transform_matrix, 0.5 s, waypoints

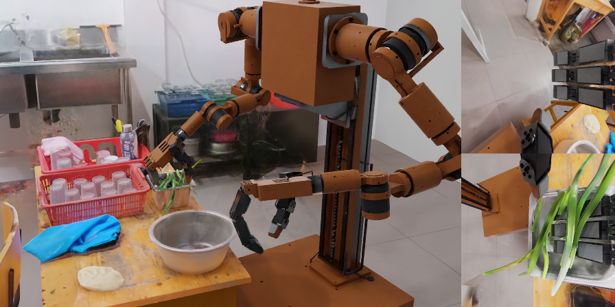R 334 -317 104, -65 35 -68, -20 78 59, 43, tips -134 -53 131, -142 -101 130, -119 -129 128, -98 -156 115. L 459 426 258, -9 23 -97, 94 35 0, 43, tips -136 61 127, -139 111 128, -112 135 126, -88 160 115. Base. Camera 1136 1405 913, -47 -81 -34, -86 51 0
right matrix: -0.734 -0.204 -0.648 0.334 -0.522 0.780 0.346 -0.317 0.435 0.592 -0.679 0.104; gripper: 0.043; thumb: -0.134 -0.053 0.131; index: -0.142 -0.101 0.130; middle: -0.119 -0.129 0.128; ring: -0.098 -0.156 0.115
left matrix: -0.337 0.937 -0.091 0.459 0.908 0.349 0.233 0.426 0.250 -0.004 -0.968 0.258; gripper: 0.043; thumb: -0.136 0.061 0.127; index: -0.139 0.111 0.128; middle: -0.112 0.135 0.126; ring: -0.088 0.160 0.115
base: 0.000 0.000 0.000

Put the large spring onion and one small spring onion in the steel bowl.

right matrix: -0.771 -0.143 -0.621 0.326 -0.464 0.795 0.392 -0.314 0.437 0.590 -0.679 0.106; gripper: 0.069; thumb: -0.132 -0.047 0.137; index: -0.171 -0.125 0.132; middle: -0.148 -0.154 0.129; ring: -0.125 -0.180 0.116
left matrix: -0.339 0.937 -0.087 0.459 0.906 0.350 0.239 0.427 0.254 0.003 -0.967 0.257; gripper: 0.042; thumb: -0.136 0.061 0.126; middle: -0.113 0.136 0.126
